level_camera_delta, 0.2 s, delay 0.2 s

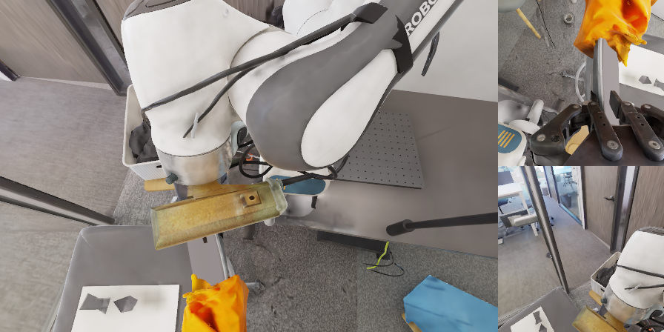R -66 430 55, 0 91 -41, -96 -12 -27, 24. Camera 935, 0 92 40, 100 0 0

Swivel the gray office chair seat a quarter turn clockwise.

R518502463499514497476
